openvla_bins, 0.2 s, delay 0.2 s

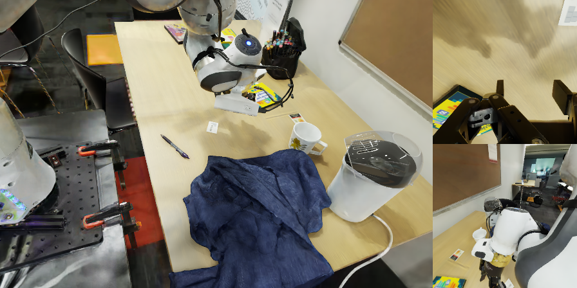R 58 -145 965, -5 29 95, -98 -20 0, 58. Camera 653, 13 -68 -72

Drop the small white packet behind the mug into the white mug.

120 137 120 130 130 128 170
